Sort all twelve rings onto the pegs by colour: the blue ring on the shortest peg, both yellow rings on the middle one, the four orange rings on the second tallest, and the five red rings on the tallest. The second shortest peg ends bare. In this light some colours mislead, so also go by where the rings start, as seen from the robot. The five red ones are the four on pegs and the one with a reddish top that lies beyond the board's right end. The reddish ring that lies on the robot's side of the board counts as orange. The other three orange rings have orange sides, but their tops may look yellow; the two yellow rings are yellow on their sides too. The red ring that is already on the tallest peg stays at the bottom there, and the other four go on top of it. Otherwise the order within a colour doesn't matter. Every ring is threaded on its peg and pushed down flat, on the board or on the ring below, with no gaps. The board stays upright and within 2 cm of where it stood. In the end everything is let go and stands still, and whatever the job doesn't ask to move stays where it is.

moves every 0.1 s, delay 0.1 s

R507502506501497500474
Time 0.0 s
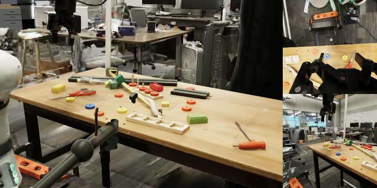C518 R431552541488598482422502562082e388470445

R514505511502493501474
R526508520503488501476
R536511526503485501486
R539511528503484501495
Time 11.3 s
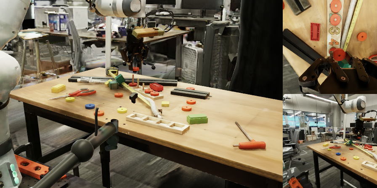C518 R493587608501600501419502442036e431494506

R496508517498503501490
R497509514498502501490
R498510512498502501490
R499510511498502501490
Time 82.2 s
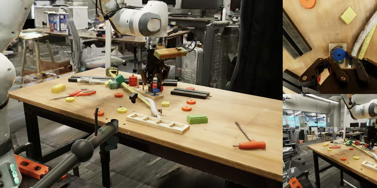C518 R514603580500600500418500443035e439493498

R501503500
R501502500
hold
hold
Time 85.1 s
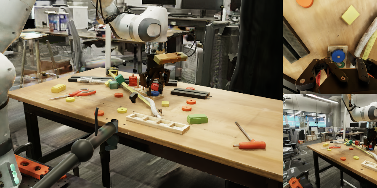C518 R514607580500600500418500443051e440494499

R499496500
R498497500
R498498500
hold
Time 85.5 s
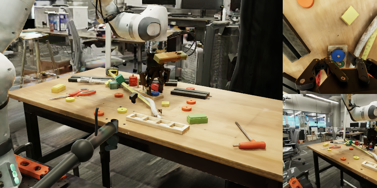C518 R514606580501600500418501443051e439493499

R498492499
R497485498
R495469496
R493456493
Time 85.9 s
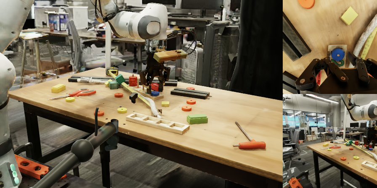C518 R514603580501600501418501443051e438491497

R487453485499500501509
R482455478499500501509
R474470469499500502507
R469483461
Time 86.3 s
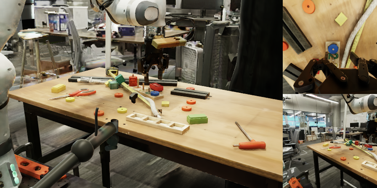C518 R512591577501600501418502443060e434486493

R471493462
R470498461
R470499462
R469500461
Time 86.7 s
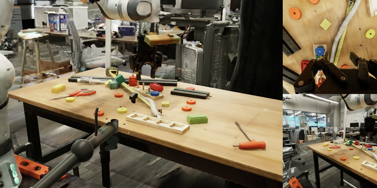C518 R504588566499600499418498443060e427479486

R477499470
R477498470
R477498468
R474498464
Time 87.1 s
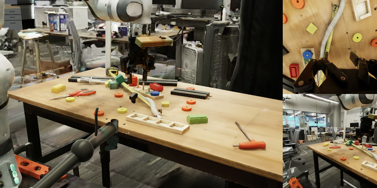C518 R496588556498600499418498443060e420474478

R481498472
R480500471
R481502472
R482505473
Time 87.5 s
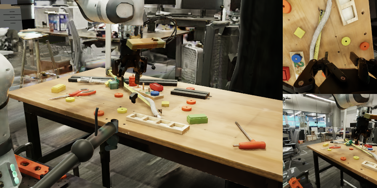C518 R489589547498600498418498443060e413471472

R486509478
R491512484
R496513489
R499512493
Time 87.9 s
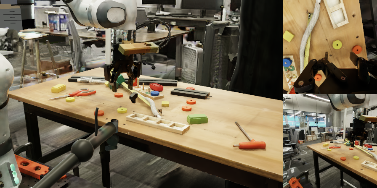C518 R483592540499600499418498443060e409470468

R502510496
R504506498
R505505500
R506505502
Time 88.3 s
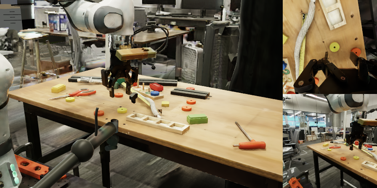C518 R481596538499600499418498443060e409470467

R507507502
R507508503
R508507503
R508505504
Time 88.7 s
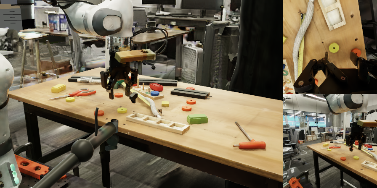C518 R481597537499600499418499443060e409470467

R509504504
R509503505
R509503505
R509503505
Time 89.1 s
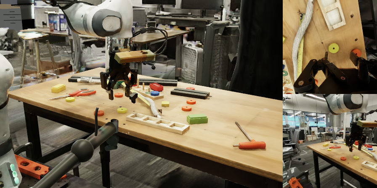C518 R481598537499600499418499443060e409470467

R508503504
R507502504
R505500504
R503499503
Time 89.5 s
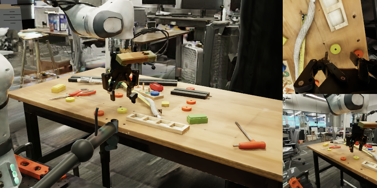C518 R482599538500600500418500443060e410470468

R501499502
hold
hold
R498499499
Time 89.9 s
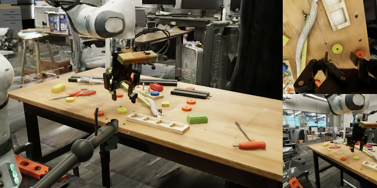C518 R483599539500600500418500443060e411470469

R498499499
R498499499
R498499499
R498499499
R498499499
R498499499
R498499499
R498499499
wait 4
R500504500
R500510500
R500516500
R500521500
R502520501
R503520503
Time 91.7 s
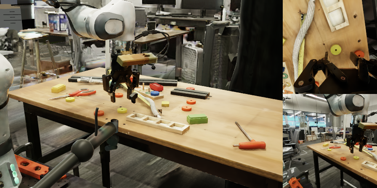C518 R482601538499600499418498443060e411470469

R504519503
R504517503
R504517503
R504516503
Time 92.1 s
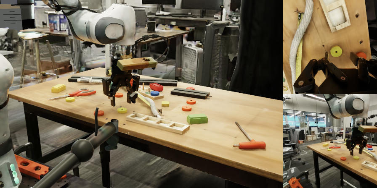C518 R482604538498600499418498443060e413471471

R504515503
R503515503
R503513503
R503512503
